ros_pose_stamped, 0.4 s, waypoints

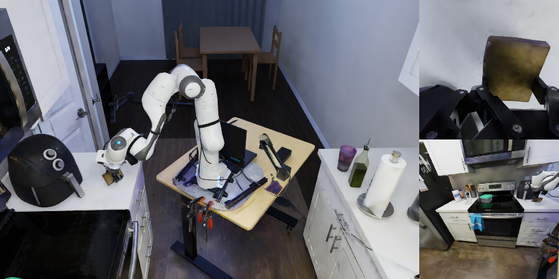R 386 -353 78, -11 -49 -87, 11 86 -50, 60. Camera 1107 802 1160, -67 -48 -56, -58 81 0
pose: {position: {x: 0.3862, y: -0.3531, z: 0.0781}, orientation: {x: -0.069, y: -0.964, z: 0.255, w: 0.037}}
gripper: {position: 0.0601}

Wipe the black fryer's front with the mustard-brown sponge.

pose: {position: {x: 0.3475, y: -0.3530, z: 0.0798}, orientation: {x: -0.466, y: -0.869, z: 0.159, w: -0.052}}
gripper: {position: 0.0203}
